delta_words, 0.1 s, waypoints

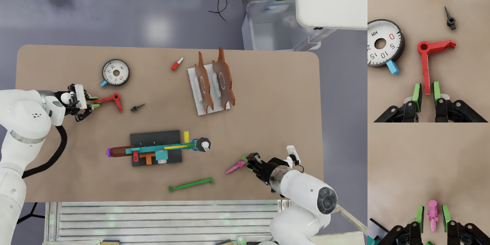R 306 988 -70, -33 92 23, 52 38 -76, 28. L -276 993 157, 60 78 17, 27 0 -96, 18. Camera 1020, 6 99 8, 100 -6 0

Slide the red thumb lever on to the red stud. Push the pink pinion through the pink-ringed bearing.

R left 1 down 6 away 2 tipaway 0 open 1 L right 3 down 4 away 1 tipaway 0 open 1
